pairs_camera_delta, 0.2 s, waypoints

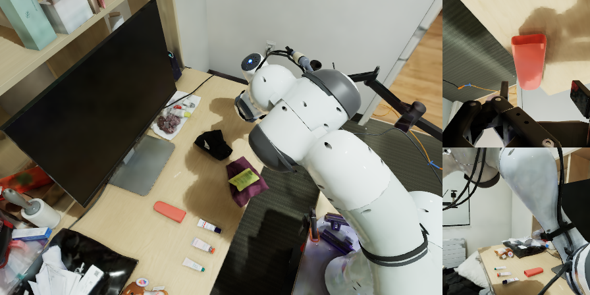R 241 -179 1164, 43 27 86, -54 -69 48, 70. Camera 921, 0 -57 -82

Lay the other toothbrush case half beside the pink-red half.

position x=+6 y=+7 z=+15 rotation rx=+0.1 ry=+0.9 rz=+0.6 grip=-1
